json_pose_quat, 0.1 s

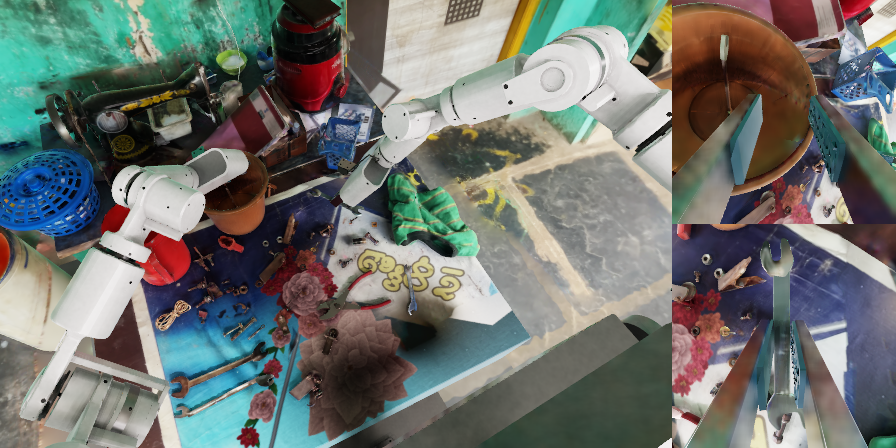R 566 -160 94, 27 42 -87, 59 -78 -20, 11. L 662 39 196, 47 -47 -75, -19 -88 43, 32. Camera 92 96 893, 45 -24 -86, -46 -89 0
{"right": {"position": [0.566, -0.160, 0.094], "rotation": [0.170, -0.923, -0.283, -0.197], "gripper": 0.011}, "left": {"position": [0.662, 0.039, 0.196], "rotation": [0.241, 0.934, -0.037, 0.262], "gripper": 0.032}}

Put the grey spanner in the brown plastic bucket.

{"right": {"position": [0.551, -0.120, 0.132], "rotation": [0.274, -0.899, -0.267, -0.214], "gripper": 0.000}, "left": {"position": [0.605, 0.025, 0.203], "rotation": [0.324, 0.929, 0.037, 0.177]}}
